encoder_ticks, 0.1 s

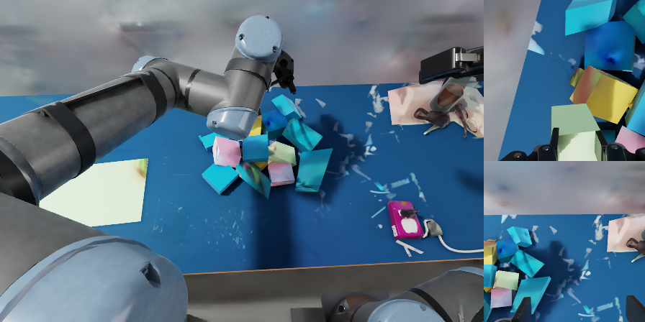R joints -72 -53 -113 -77 81 15, 372 -348 425, 48 -2 -87, -1 -100 2, 88. L joints -112 -106 -106 -42 101 49, 546 -31 157, 34 7 -94, -88 -33 -34, 35. Camera 61 -3 774, 45 -3 -89, -5 -100 1
1225,1449,764,1173,2965,2219,88,770,845,846,1576,3200,2606,35

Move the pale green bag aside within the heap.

1225,1449,764,1173,2965,2219,88,832,734,1007,1349,3157,2594,22
